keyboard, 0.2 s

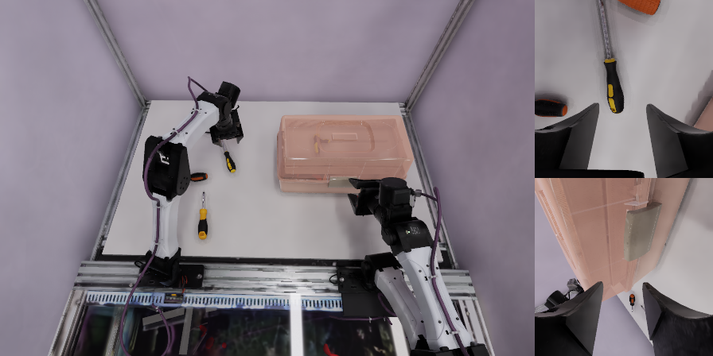R 244 751 423, -4 58 82, 4 82 -58, 46. L -149 830 665, -5 92 39, 97 -5 24, 56. Camera 944, -1 85 52, 100 1 0

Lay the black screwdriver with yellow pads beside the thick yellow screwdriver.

L> a2 f3 w3 k1 q2
